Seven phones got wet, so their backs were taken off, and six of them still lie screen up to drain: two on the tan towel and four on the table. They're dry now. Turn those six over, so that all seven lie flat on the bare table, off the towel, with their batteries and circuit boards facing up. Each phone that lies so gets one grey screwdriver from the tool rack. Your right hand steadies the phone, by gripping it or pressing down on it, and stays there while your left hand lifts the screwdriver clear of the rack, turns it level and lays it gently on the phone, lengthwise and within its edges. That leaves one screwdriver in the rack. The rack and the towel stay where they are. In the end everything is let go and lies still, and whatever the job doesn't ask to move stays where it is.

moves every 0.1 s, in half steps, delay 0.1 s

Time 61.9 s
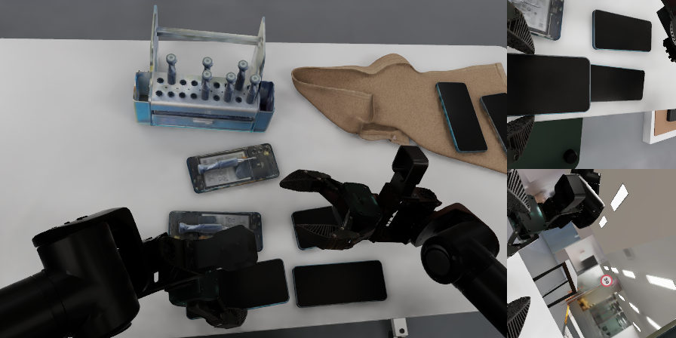C565 R530678313403478495485548586094e632657247 L525708287566575502516489402074e428620233

R502500498495502509500 L491460527494484464490
R502498498495502509500 L489462529494484466490
R504498500495502507500 L491460529494486466490
R504498500497500506500 L494456533496486466490
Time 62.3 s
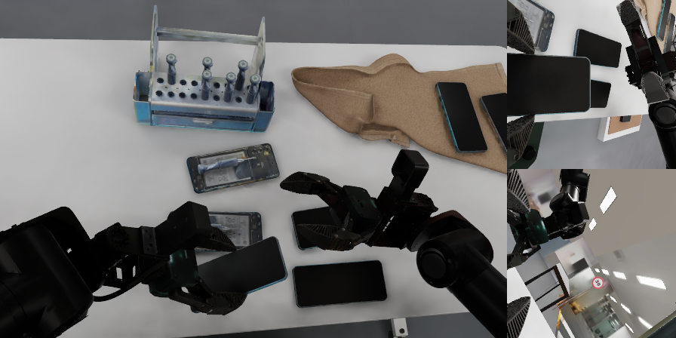C565 R530677313404473497484550585094e631658246 L525699292583555507522480405074e426619228

R502496498497500508500 L492456535496484466490
R500496500495502507500 L494454537494484466490
R502496500495502507500 L494452539494484466490
R502498498495502507500 L498450540496486466490e509528491
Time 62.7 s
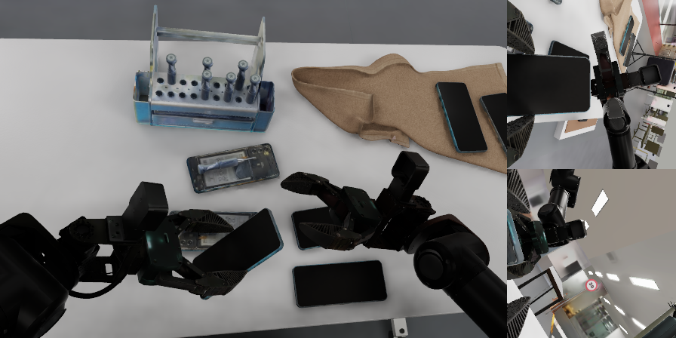C565 R530676313405468499482551584094e629659246 L524689300593533516526470408074e427622227

R500498498497500506500 L500450538498484466490e511530491
R500498498497500506500 L502448540498484464490
R498496502497502506500 L502448538496486464490
R498496502497502506500 L502448538498484464490
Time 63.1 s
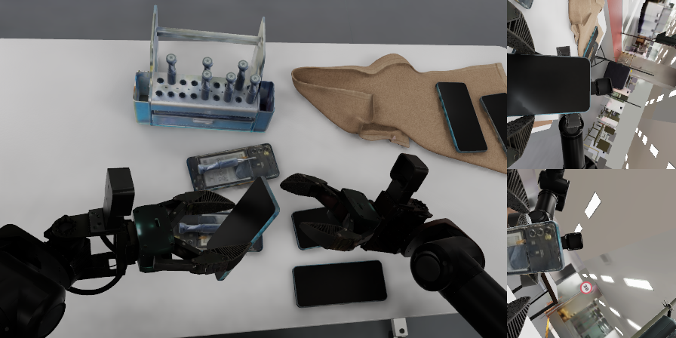C565 R530674313407464500480552583094e628659245 L524679308596509526527461412074e429627226

R498498498496500504500 L502452534498484468490
L502474520498492480490
R500500498498500504500 L504474518500492482490
L502470522500490478490
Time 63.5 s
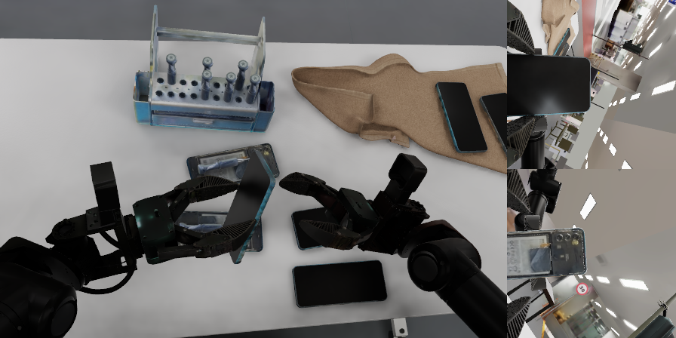C565 R530674313407462500478553582094e627660245 L524672313594492534527455415074e432631226

R498502500496502502500 L504472516500490478490
L503484510501494488490
R500502498 L503486508501494488490
R498498498498500504500 L501482512500494484490
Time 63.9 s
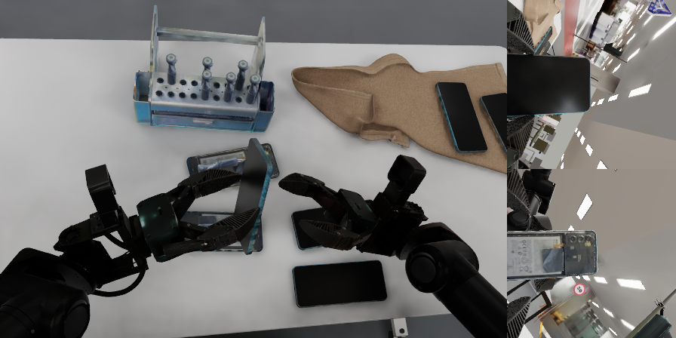C565 R530674313408461501479554582094e626660245 L525668316590482539526452417074e434635226

L503484510500494482490
L501484510500494484490
R500500500 L501488506501494488490
R498500500498500502500 L501486508502490480490
